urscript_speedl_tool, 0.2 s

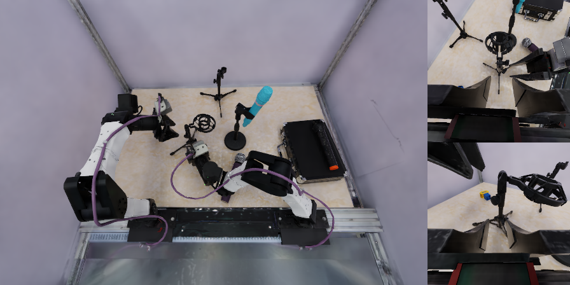R -124 747 400, -46 -6 89, 89 -1 46, 40. L -186 648 429, 81 49 33, 38 -2 -92, 56. Camera 862, -3 87 49, 100 4 0

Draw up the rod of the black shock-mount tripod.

speedl(in_tool([0.002, 0.001, 0.001, 0.00, 0.00, 0.00]), a=5) # right
rq_move(143) # right
speedl(in_tool([0.000, 0.000, 0.000, 0.00, 0.00, 0.00]), a=5) # left
rq_move(97) # left
